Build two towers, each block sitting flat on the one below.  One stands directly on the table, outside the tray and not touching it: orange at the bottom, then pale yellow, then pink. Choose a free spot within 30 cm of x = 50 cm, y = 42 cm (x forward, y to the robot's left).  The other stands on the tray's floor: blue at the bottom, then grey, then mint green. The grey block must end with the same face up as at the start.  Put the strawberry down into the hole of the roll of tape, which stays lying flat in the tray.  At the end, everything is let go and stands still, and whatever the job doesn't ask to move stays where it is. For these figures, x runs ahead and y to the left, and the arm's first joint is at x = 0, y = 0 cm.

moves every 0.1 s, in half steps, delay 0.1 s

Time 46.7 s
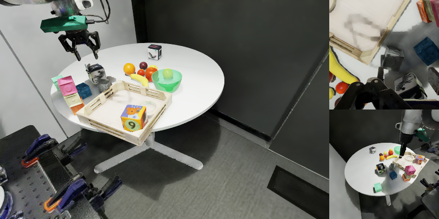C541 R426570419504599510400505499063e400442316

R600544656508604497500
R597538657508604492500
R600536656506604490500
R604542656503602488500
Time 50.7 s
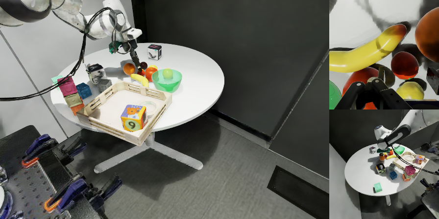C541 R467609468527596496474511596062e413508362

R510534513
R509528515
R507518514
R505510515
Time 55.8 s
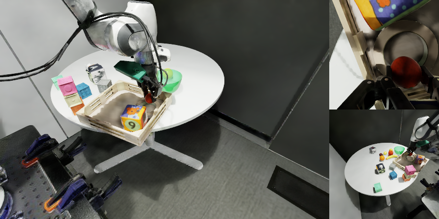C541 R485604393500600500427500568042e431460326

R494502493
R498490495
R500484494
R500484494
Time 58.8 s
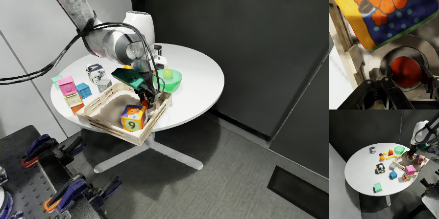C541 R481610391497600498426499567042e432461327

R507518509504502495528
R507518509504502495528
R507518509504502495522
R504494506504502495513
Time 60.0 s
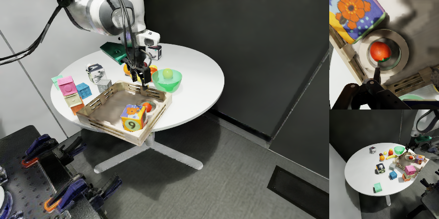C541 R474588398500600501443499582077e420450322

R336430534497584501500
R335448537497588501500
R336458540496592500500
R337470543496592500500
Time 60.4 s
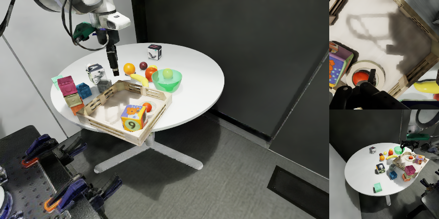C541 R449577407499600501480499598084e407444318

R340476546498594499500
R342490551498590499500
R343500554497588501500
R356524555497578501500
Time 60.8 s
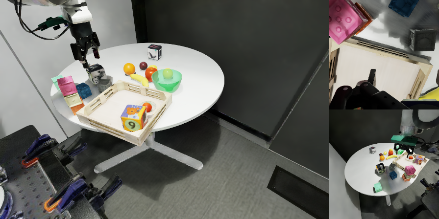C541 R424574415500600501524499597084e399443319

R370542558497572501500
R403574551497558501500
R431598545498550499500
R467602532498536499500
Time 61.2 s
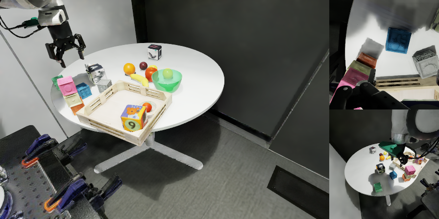C541 R403578421499600500555501584084e395445324

R492596520501524498500
R508564516502514496500
R515536517502508496500
R512514518502506494500
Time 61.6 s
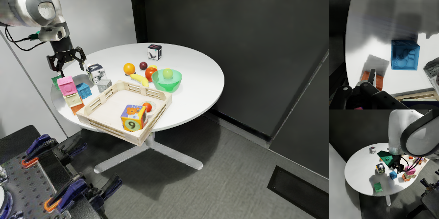C541 R399590422497600498564503577084e395450332

R509504519504504495500
R508502516502502494500
R508504512
R509506510
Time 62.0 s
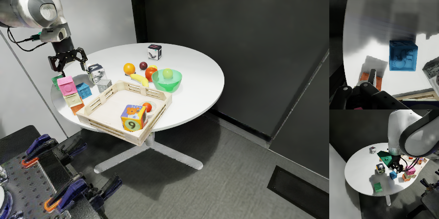C541 R399591423498600499565502576084e396451333

R506508507
R504506506
R503504503
hold
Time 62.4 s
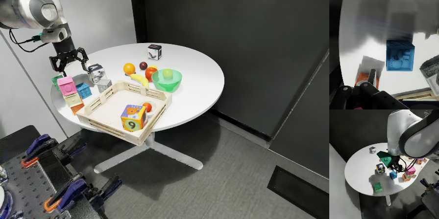C541 R400591424500600499565501576084e395451333

hold
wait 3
R497526501500498500500
R496552505500496500500
R496580505500494500500
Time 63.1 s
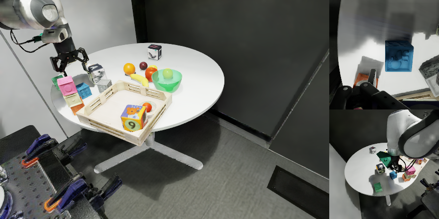C541 R400592424500600500565500576084e396452335

R496596505
R500594506
R501584509
R501562507
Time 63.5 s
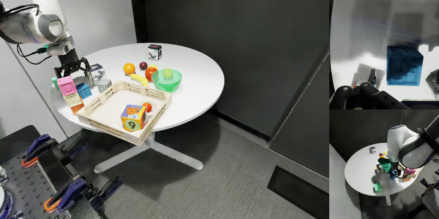C541 R399605424500600499563500577084e396458341

R500544504
R501522503
R501508503
R501500503502498501460
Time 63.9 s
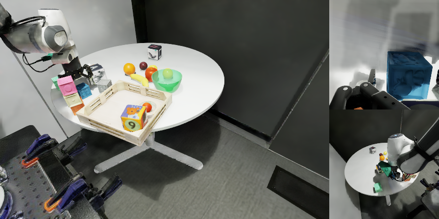C541 R399612424500600499563501577084e397462345

R501498503502498501460
R502498501500498500460
R502500501500498500460
R502500501500498500460
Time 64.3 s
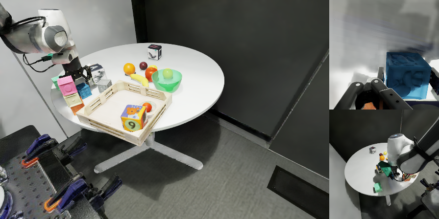C541 R399612424500600500563500577059e397462345

R501500498500500500460
R501500498499500502460
R501500498499500502460
R501500498499500502460
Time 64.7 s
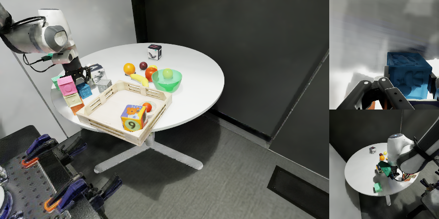C541 R400612425500600500563500578048e397462345

hold
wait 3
R499474491
R497450486499498502490
R498402484499492502490
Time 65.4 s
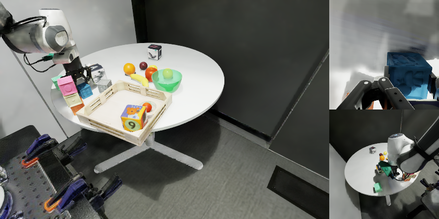C541 R401611425500600500563500578048e397461344

R497358477499488502490
R506322466497480501490
R514302452497476501490
R530310432497472501490
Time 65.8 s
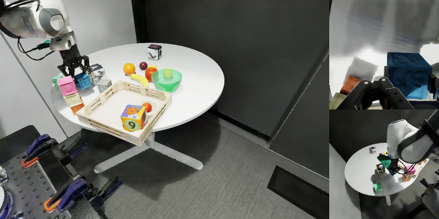C541 R403595426500600501557500582048e397454336

R544326416497470501490
R559360399497468501490
R571388387497468501490
R586426378499466502490
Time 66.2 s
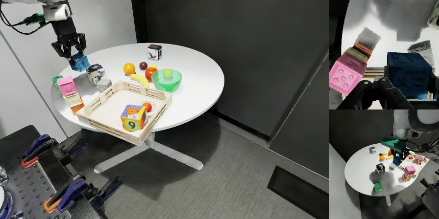C541 R412571418500600500543500590048e396442319

R597452371499466502490
R599488377499466502490
R598512385499468502490
R580548401499470502490
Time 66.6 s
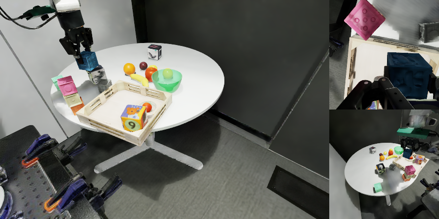C541 R428564403500600499526500597048e395438307

R570576416501470503490
R551614435504470502490
R541642448502470501490
R525654467502474501490
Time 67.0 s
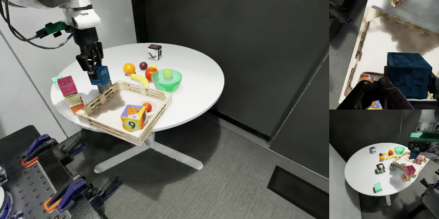C541 R440575390500600499510501599048e399438307

R515656480502478501490
R508638492502482501490
R504618500500486500490
R502588501501492498490
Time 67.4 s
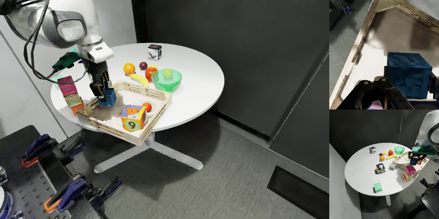C541 R443596385499600499499501600048e406444318

R503564503
R504534506
R505516509
R505502509
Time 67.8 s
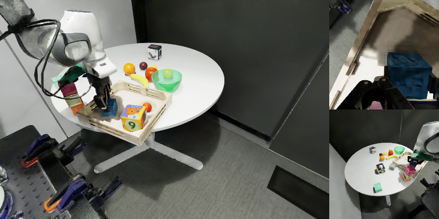C541 R442607384498600499497501600048e411449325

R505498509
R504498506
R504498506
R503498503
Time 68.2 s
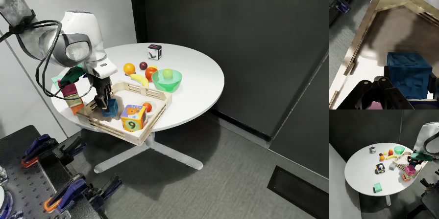C541 R443607385499600499497501600048e411449326

R501500503
hold
hold
hold
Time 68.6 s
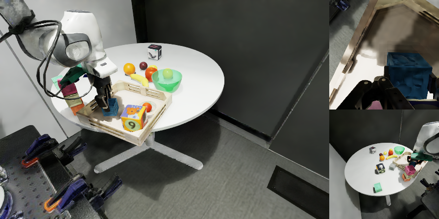C541 R443607385500600500495500600048e411449326

hold
hold
hold
hold
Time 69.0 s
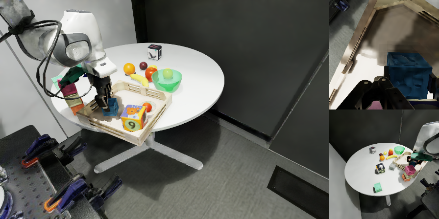C541 R443607385500600500496500600048e411449326

R497506501
R494512504
R494516504
R496518505
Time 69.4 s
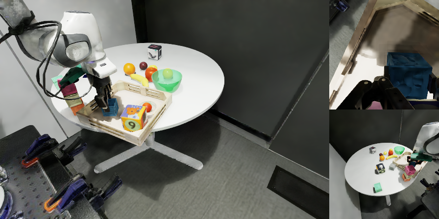C541 R442607385500600500496500600048e411450327

R498516504
R501512503
R501508503
R501504503
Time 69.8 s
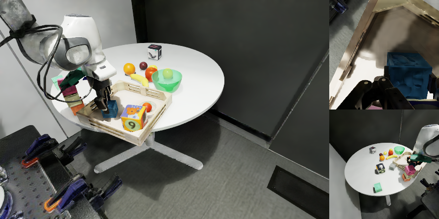C541 R442609385500600500496500600048e411451328

R501502503500500500536
R501502503500500500536
R501502503500500500536
R501502503500500500529
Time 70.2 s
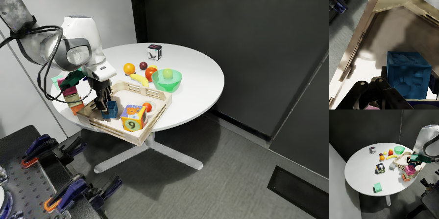C541 R442610385500600500496500600059e411451328

R499478497500500500521
R498454495500500500512
R493416506499502502500
R487382516499504502500
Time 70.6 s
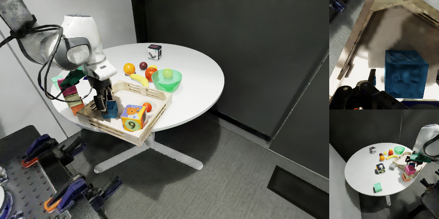C541 R442608386500600500496500600084e411450327

R468370550497508503500
R453370582498512504500
R436394618497514503500
R427422639497516503500
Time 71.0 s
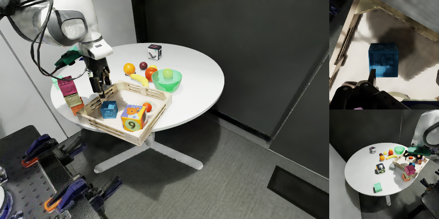C541 R440592396501600501500499600084e405445321

R428454652496518505500
R433476661494518504500
R447510653494516504500
R457534645491512505500
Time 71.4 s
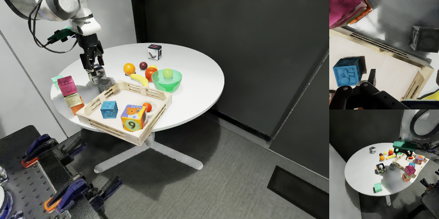C541 R430582418502600503509497600084e402447325

R471556596491508505500
R484566554491506505500
R493550521494504504500
R497526507495502502500
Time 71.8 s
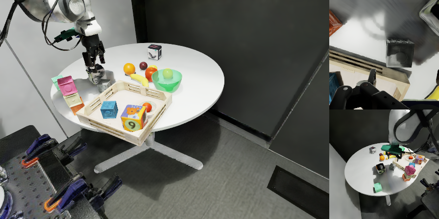C541 R425590432501600501513499599084e403455337

R496502505
R496490505
R495488502
R494490500
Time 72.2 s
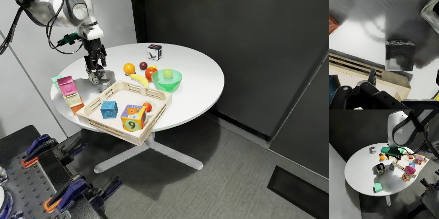C541 R426593433501600500514500599084e403458339

R493492497
R493494495
R494494493
R496494494
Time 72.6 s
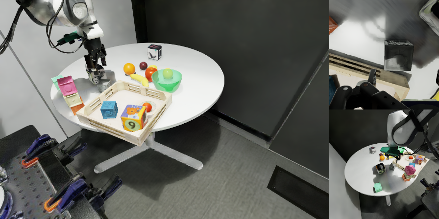C541 R425592434501600500514500599084e403458339

R498494495
R499496497
R499498497
hold
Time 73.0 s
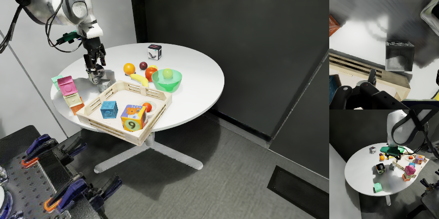C541 R425591433500600499514501599084e403457339

hold
hold
hold
hold
hold
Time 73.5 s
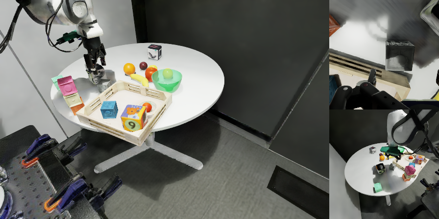C541 R425591433500600499514501599084e404457339

hold
R497528501
R497554503
R497580507
R501600513502502501500
R503600519
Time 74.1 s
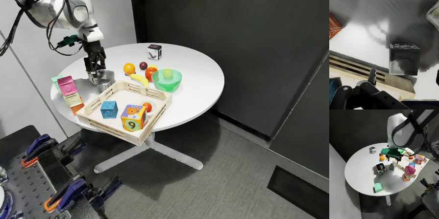C541 R424596431499600497514503599084e404459341

R505594524
R504572526507502499500
R505554524507500499500
R505534524505500498500
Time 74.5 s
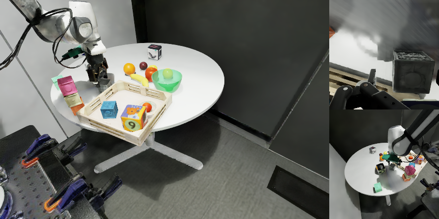C541 R424608430499600497515503599084e406465346

R508520523505500498500
R507512525505500498460
R507510525505500498460
R506512522505500498460
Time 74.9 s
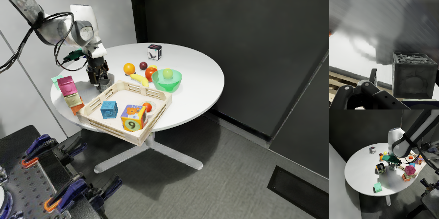C541 R424610431498600497515503599077e406466347

R507512520505500498460
R506514518505500498460
R504512512503500497460
R503510508503500499460
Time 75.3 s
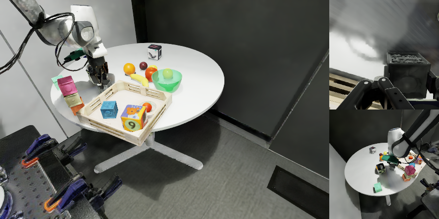C541 R424610432499600499515502599048e406467347

R503510508503500499460
R503510508501500498460
R504510506
R502510505
R502510505
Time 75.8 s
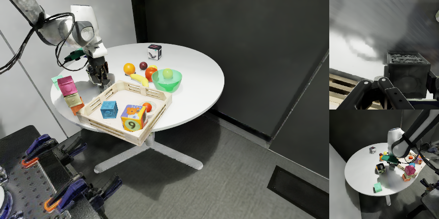C541 R424610433499600499515501599048e406467347

R503510503
R501486498
R499462491
R499418491
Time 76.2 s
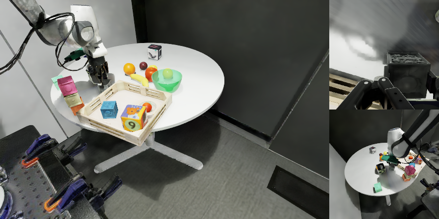C541 R424610433499600499515501599048e406467347

R498376488
R503346473500498500490
R504334450
R518358399495492502490
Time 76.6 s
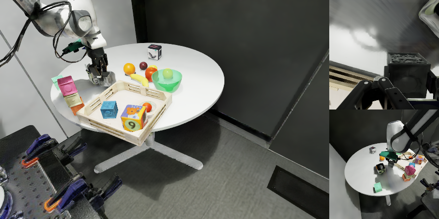C541 R426599436501600502514498599048e405462343

R530386354492488503490
R543426319492484503490
R549452299492480503490
R549470295494480504490
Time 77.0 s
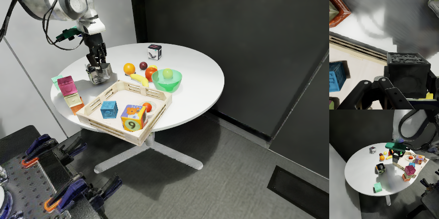C541 R432585424501600501510499599048e404451331

R544478300498480504490
R538492321501482503490
R532502340501484503490
R517520377501486503490
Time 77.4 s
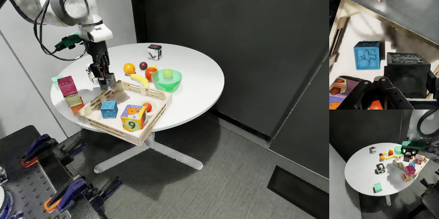C541 R442586400501600499502501600048e404444320

R504536408501488503490
R491538438501492503490
R484536456501494503490
R484522470
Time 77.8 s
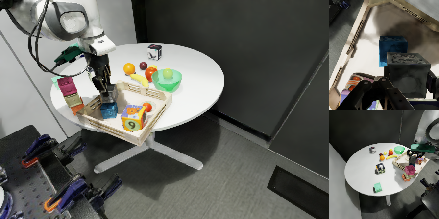C541 R445591389501600499498501600048e405443317

R488508478
R491498481
R490492483
R490492483
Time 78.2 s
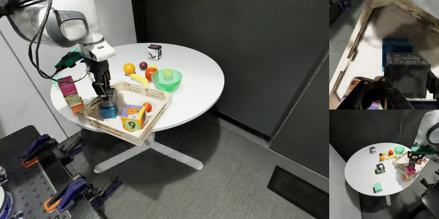C541 R444594387501600499497501600048e406444318

R491492481
R492490484
R494490484
R496488490
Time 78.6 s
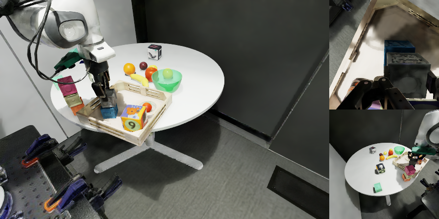C541 R443594386500600499496501600048e406443318

R496490494
R497494497
hold
hold
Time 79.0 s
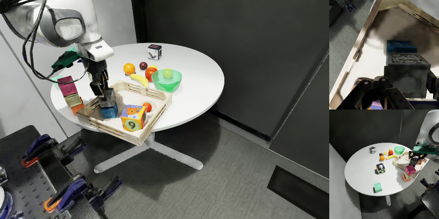C541 R443593385500600500496500600048e405442316

hold
R501504503
R501504503
R501504503
R501504503
R501504503
R501504503
R501504503
R498508504
R496512505
R496514505
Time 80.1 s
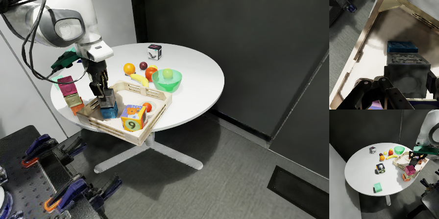C541 R443593385499600500496500600048e405442316

R497516507
R499512508
R501510509
R502506510
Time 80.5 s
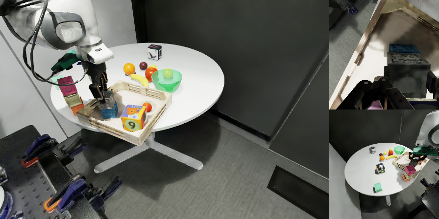C541 R442595384499600498495502600048e406443317

R502504510
R502504510503502497536
R502504510503502497536
R501504507503502497536
